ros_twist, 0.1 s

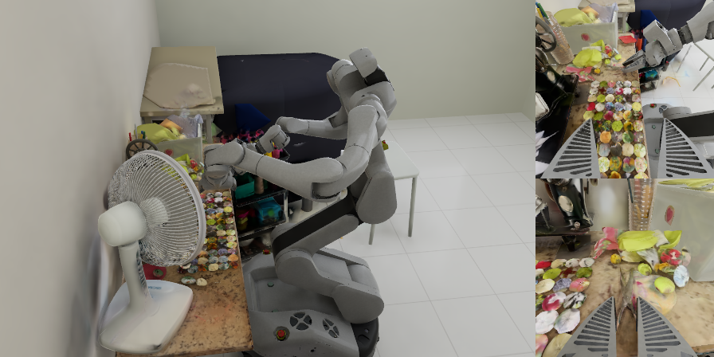R 372 -232 19, 79 -5 -61, -7 -100 0, 34. L 363 81 193, 0 -64 -77, -100 -1 0, 109. Base. Camera 364 1553 1238, -10 -82 -56, -99 12 0

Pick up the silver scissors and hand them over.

right_twist: {linear: {x: 0.000, y: 0.000, z: 0.000}, angular: {x: 0.00, y: 0.00, z: 0.00}}
right_gripper: {position: 0.029}
left_twist: {linear: {x: 0.000, y: 0.000, z: 0.000}, angular: {x: 0.00, y: 0.00, z: 0.00}}
left_gripper: {position: 0.110}
cmd_vel: {linear: {x: 0.000, y: 0.000}, angular: {z: 0.00}}
